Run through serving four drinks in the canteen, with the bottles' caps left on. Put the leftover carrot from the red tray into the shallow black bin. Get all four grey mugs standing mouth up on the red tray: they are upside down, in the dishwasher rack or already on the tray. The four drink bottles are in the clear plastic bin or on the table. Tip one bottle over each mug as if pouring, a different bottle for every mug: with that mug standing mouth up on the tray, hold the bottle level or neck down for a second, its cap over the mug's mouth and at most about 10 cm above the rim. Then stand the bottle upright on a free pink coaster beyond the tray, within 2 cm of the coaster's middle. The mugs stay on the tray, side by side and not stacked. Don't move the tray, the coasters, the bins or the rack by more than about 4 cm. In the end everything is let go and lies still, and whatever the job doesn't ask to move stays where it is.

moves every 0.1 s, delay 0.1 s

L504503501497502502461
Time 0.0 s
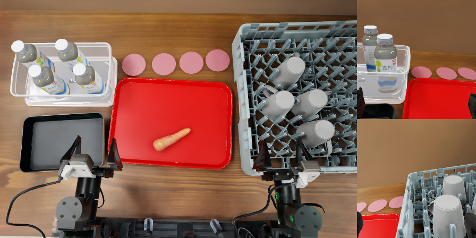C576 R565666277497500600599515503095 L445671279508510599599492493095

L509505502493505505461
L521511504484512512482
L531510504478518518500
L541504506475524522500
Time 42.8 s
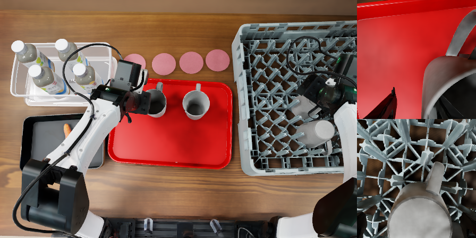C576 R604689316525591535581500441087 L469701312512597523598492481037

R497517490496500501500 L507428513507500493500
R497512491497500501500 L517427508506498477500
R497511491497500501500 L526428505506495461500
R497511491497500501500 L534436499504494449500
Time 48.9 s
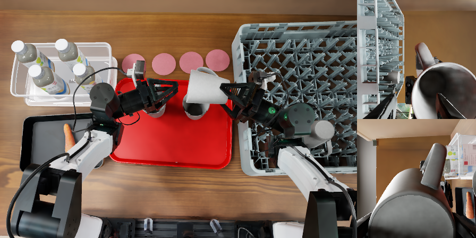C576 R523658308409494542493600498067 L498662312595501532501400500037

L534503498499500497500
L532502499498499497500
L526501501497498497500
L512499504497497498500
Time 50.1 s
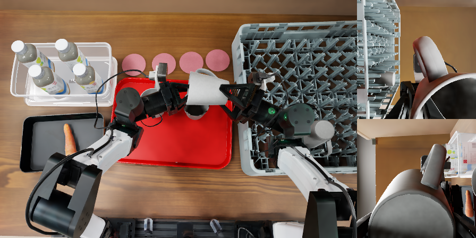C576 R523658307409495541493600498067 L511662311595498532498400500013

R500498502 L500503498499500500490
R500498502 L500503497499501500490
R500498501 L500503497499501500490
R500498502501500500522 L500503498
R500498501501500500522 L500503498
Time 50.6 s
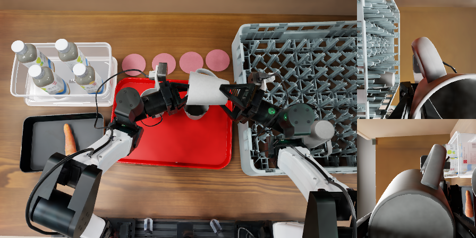C576 R523658307409495541493600498067 L511662311595498532498400500011

R500498501500500500518 L500503498
L500501498
L500499498
L500498499
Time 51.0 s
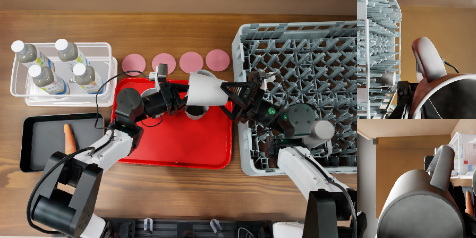C576 R523658307409494541493600499087 L511663311595498532498400502011

R508501500 L492499499501500501490
R517501498 L484498499
R537504506503505496500 L489510479504503512490
R555507514507510492500 L494520461508504522490
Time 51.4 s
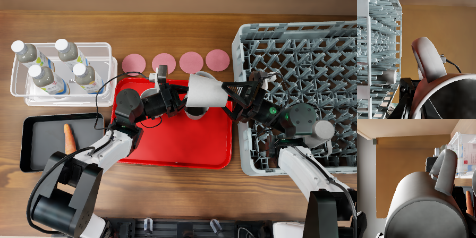C576 R525658308409495541494600497087 L511665310595501530499400505011

R565509522513515484500 L504530443516507532490
R565508526518516476500 L515533437524510536490
R561508521523513467500 L519524442532513540490
R562506520528511460500 L515523451535513543490
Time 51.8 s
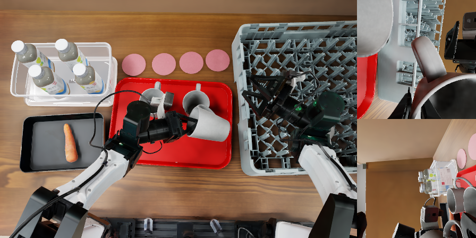C576 R544664314417507555502600491088 L512679292593530521528404508011

R568510517530509452500 L502521473535512547490
R574515516528507445500 L492519491534511548490
R578520510525502439500 L482506521535511548490
R581526506520499435500 L479492539535512547490
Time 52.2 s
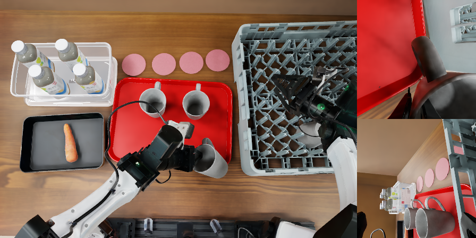C576 R567669318434534566545589499088 L515694269567573512573436476011

R582533498514494434500 L477497545531511543490
R581538490507491434500 L477508541526511539490
R571535471498481439500 L482514530519507527490
R561530456491474444500 L488513521513505516491
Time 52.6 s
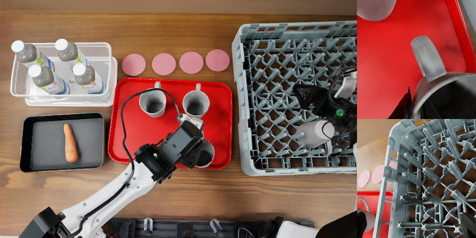C576 R589675314461563568588547507088 L509699277536590525586478455011

R548519447488466453500 L495503515509502507491
R538512443486461461500 L495500509506501505491
R528506455490466472500 L495501505503501504491
R521505468494472480500 L495501505503500504491
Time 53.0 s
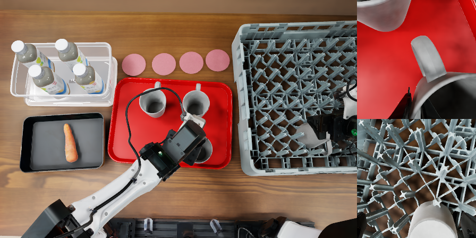C576 R600679296475587544595512530088 L509701280531590531586487451011

R513505483497482489500 L495501505503500504491
R508504492499490495500 L495501504503500504491
R506503497500495498500 L495501504502500503491
R504504497 L495501504502499503491
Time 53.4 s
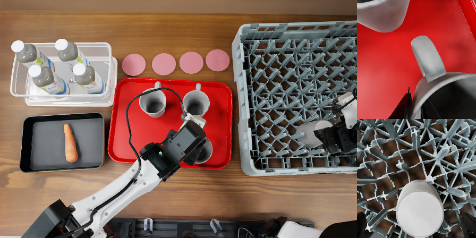C576 R603680291480591536588500547088 L509701280531590531586488450010

R503504497 L494501504502499503491
R503504497 L495501504502499503491
R502504498 L496501503
R500504500 L497501502
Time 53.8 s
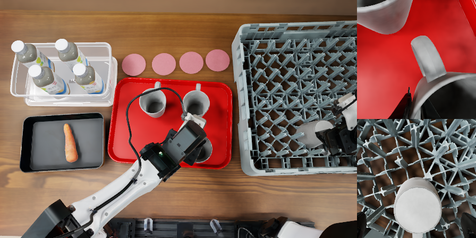C576 R604680290481591536587500549088 L508701281530590532586490449010

R499503501 L497501501
L497501501
L498502501
R498499501 L498502500
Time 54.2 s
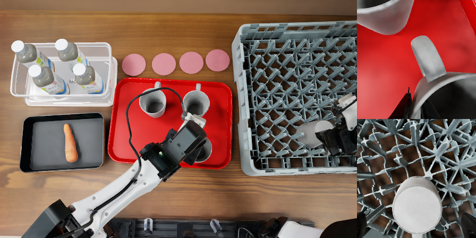C576 R604681290480592535587501548088 L508701281529590533586491450010

L498501500
L498502500
L498501500
L498502500
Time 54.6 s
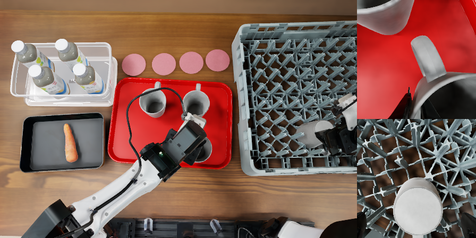C576 R604681290479591535587501549088 L508701281529590533586491449010

L499501500
L499502500
L499502500
L499502500
R501508499 L499502500499500500529
R501515499 L499502500499500500529
R501529498 L501500498499500499520
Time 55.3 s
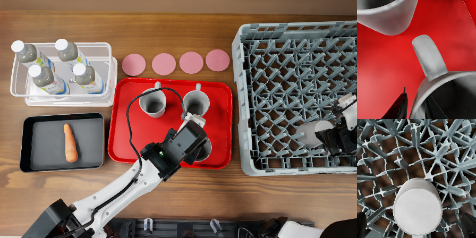C576 R604681291480591536587500549088 L507702282526590535586494450027

R499541494497500502500 L505496496498500496500
R497542492496500503500 L506478496497500495500
R497537492497500502500 L507460497497500495500
R497524493 L509440505498499488500
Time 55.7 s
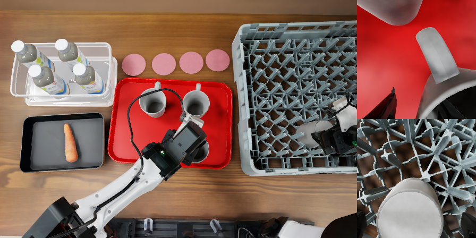C576 R605690291480591537588500548088 L504703280520593531586498450038

R496515493 L510427512500497481500
R497510495 L492446512494493468500
R497509495 L479468510487491457500
R497508495 L469482502484492448500
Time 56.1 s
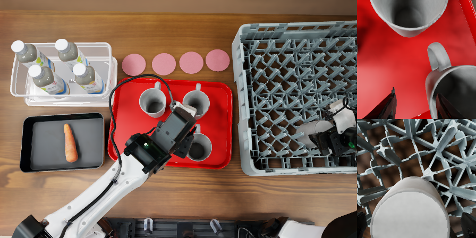C576 R605693290480591537588500548088 L500688286532590531589483458038

R497508495 L471487490483497444500
R497507496 L482473490489499440500
R499504498 L490457496494500438500
R499502499499500501460 L505448505495500441500
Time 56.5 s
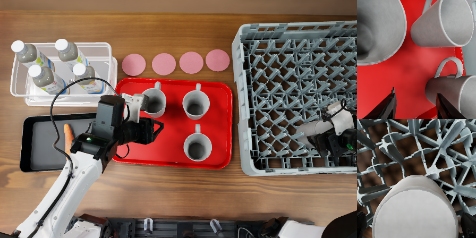C576 R604695289479591536588501548088 L483686292566568531575437478038

R500501499499500500460 L514446510493500444500
R500500500500500500460 L523454510486503451500
R500500499500500500460 L524468506477504457500
R500500499499500500460 L527475506473506463500
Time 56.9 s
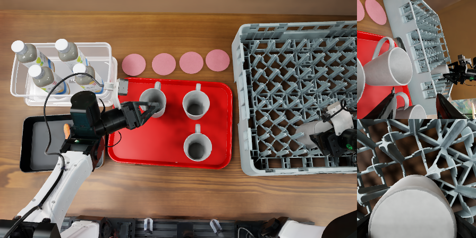C576 R604695289479591535588501548067 L483669303589524539536411472038

L529479507470507467500
R500482501 L528489502472508474500
R501464502 L523492501476508480500
R505444506 L515493499483507487500
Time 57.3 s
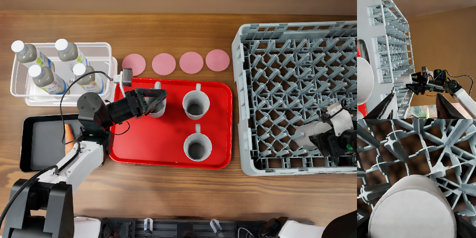C576 R604694288477592533588504548067 L489663308593502536507401488038

R505431509505500497490 L511492498489506492500
R503426515507502498490 L508490497495505496500
R502422520509505499490 L508488497500505497500
R489437542515513507490 L508488497502505498500
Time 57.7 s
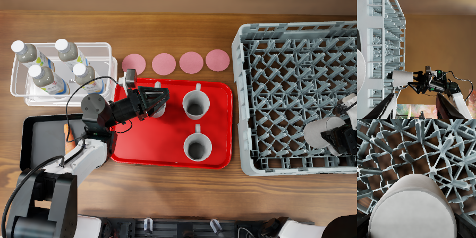C576 R604676289476592531588506548067 L490664309593500536500400502038

R476456560518520517490 L508488497502505498500
R454473565516523531490 L506492496501505499500
R441476563514524540490 L504495496501504499500
R428479553509522549490 L502497497
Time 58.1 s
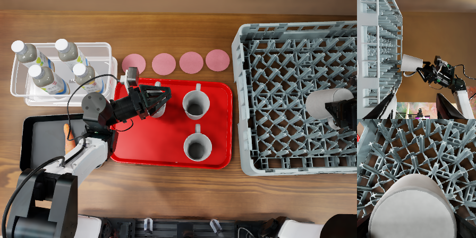C576 R602664304476583549593505536067 L492662309594499534498400501038

R419481543504519556490 L501498498
R413479532501514558490
R411477521498511560490
R413475508494506558490
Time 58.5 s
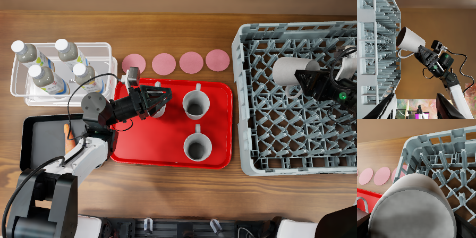C576 R581664326453555570586545523067 L492661308595498531498400501038

R418476500490503556490
R424479492486499552490
R427482488483497550490
R427483470478489547490
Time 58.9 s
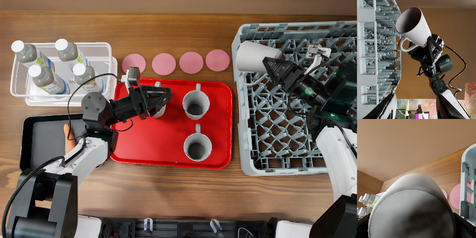C576 R556661330435523572555580525067 L492661308595498531498400501038

R426486455473481546490
R434490445471477540490
R441491442471474534490
R458495453474479524490
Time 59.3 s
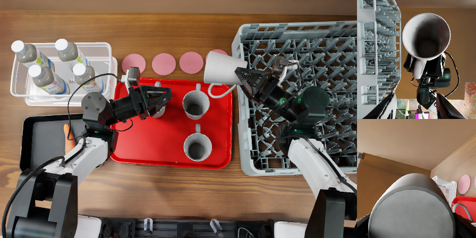C576 R534658319418500557513597519067 L492661308595498531498400501038

R471497465478484516490
R484498480485491510490
R490494490492495506490
R493494495496497503490
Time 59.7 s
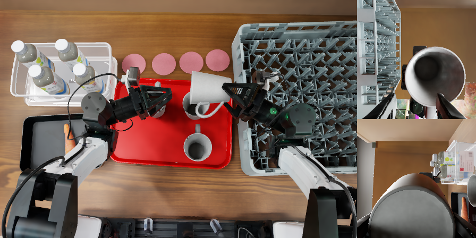C576 R525659309411495544496600502067 L492661308595498531498400501038

R494494497
R494494498
R494494498
R496494499
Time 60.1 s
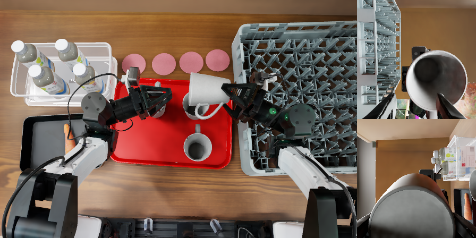C576 R525659308410495543493600498067 L492661308595498531498400500038

R498494500
R499494500
R499494500
R500495500
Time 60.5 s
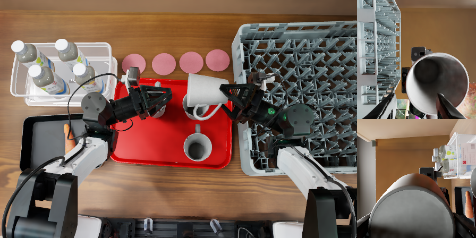C576 R523659308409495542493600497067 L492661308595498531498400500038

R500495501
R500495501
R501495501
R501495501
R501495501
R500497501
R500498501
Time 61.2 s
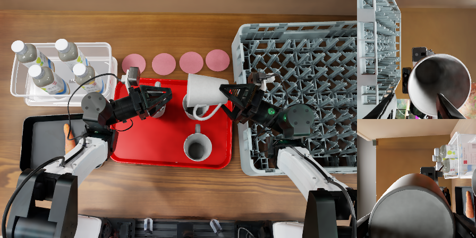C576 R523658307409494541493600498067 L492661308595498531498400500038

R501498502
R501498502
hold
hold
hold
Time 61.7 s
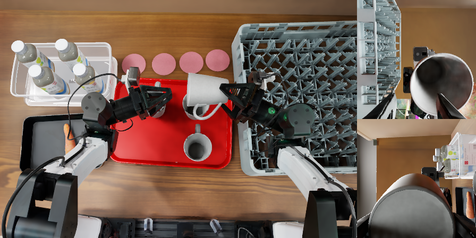C576 R523658308409494541493600498067 L492661308595498531498400500038

L506501501
L512502501
L523502501
L529502502
L532502504
L532503506
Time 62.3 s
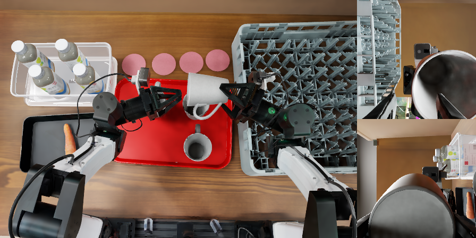C576 R523658308409494542493600498067 L500662307596498528498400501038

L526503506500497501500
L520502506500497501500
L510501506500497501500
L505502504499497500500
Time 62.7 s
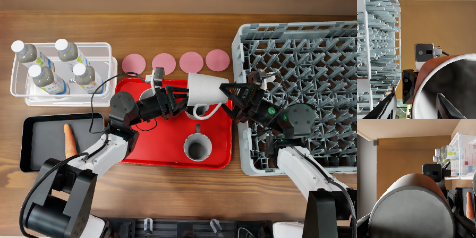C576 R523658308409494542493600498067 L509662307596498528498400499038

L502503503
L501503501
L501502500
hold
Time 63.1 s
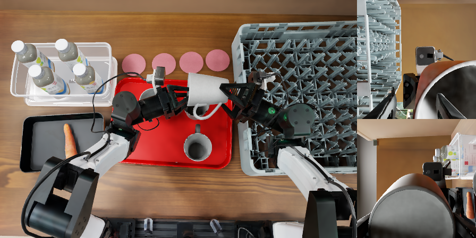C576 R523658308409494542493600498066 L509663308595499530499400500038

L501501499499500500462
L501501499499500500462
L500502499498500500486
L500503499499500501494
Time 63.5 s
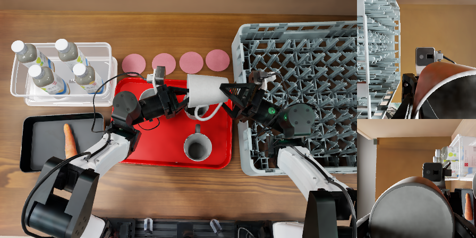C576 R523657308409494542494600501066 L510662309595498531498400500007

L500503499499500501494
L500503499499500501494
R499501499498500501522 L500503499
R499501499498500501522 L500502499
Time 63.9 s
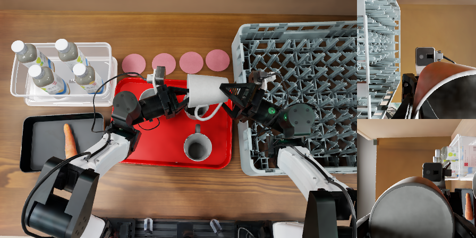C576 R523657308409494542494600500067 L510663309595498531498400500007

R500501499499500501519 L500502499
R500502499 L500497499
R500503499 L499497499
R499504499 L499497499
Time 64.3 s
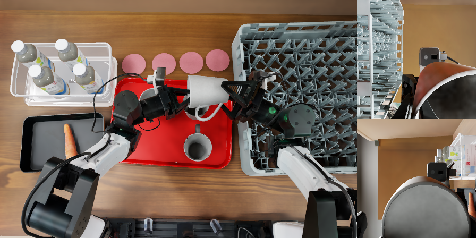C576 R523657308409493542492600499087 L510664309595500531500400502007

R500504499 L499497499
R509504500 L492497499
R518505500 L485497499
R531508496502502494500 L472499495501501506494
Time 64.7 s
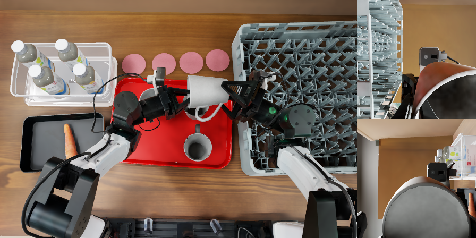C576 R524656308409493542492600500087 L510664308595500531499400501007

R542511493503505489500 L459503492501502512494
R540507486509506482500 L459501487506504516494
R531500480517505477500 L468493484513507518494
R528497477526505470500 L475490483516510520494
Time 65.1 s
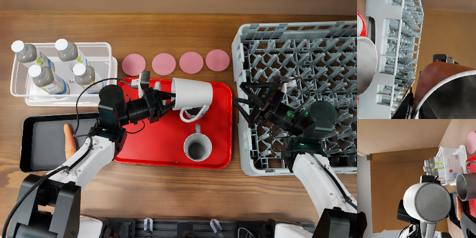C576 R537661307414506550501599490087 L498671307593518531514402514007

R531495479531507464500 L477486488520511521494
R537493482536511455500 L476483492524512525494
R542492484539514448500 L474487492525513530494
R545494484538516443500 L468494491526513538494
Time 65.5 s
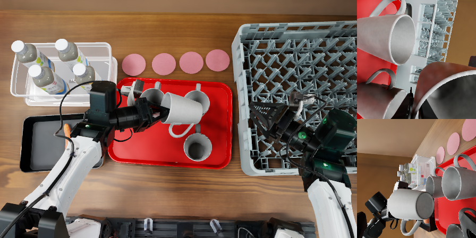C576 R547662296424526560533594501087 L491676298588542521541409513007

R546500484534518442500 L463501491526514545494
R546509481528521443500 L460508491524514549494
R547518479523523445500 L458514491522514552494
R547518480519524449500 L460522489518513552494
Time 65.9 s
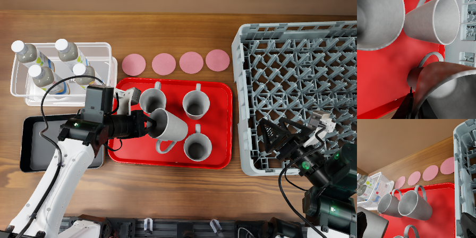C576 R558657288456534584580556519087 L481682290564574518576436492007

R545517481516524452500 L459528488514511551494
R537515486511520462500 L463536488509506541494
R528517490505515472500 L468541490505503532494
R518514496501509483500 L478533497504501519494
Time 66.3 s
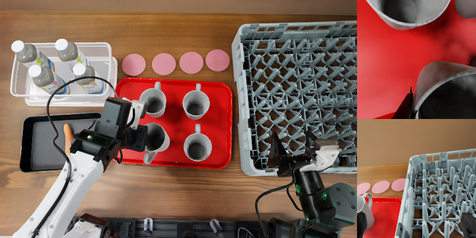C576 R568657280491526596599511506087 L472693285528593524594478474007

R510511499499505490500 L486525499502500511494
R504510500498502495500 L492515499500499506494
R501509500498500498500 L495510498498499503494
R499509500 L498505499
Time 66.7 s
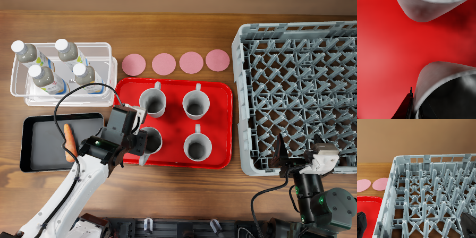C576 R572658279501525597600500499087 L468700284518595527596490472007

R499509501 L498505498
R499507501 L498505498
R499505501 L498505498
R499503500 L498505498
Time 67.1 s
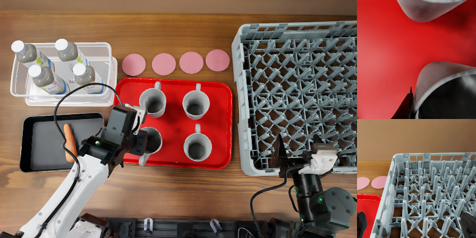C576 R572660279501526596600499499087 L469700284518595527596490472007

R499503500 L498505499
L498504499
L498504498
L498504499
L498504499
L498504499
L498504499499500501532
L498504499499500501532
L499502498499500501521
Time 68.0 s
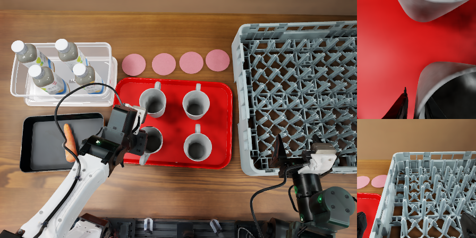C576 R572660279501527596600499500087 L468702284517595526596491473027

L500497500
L501496500
L501496500
L501496500
L502477501
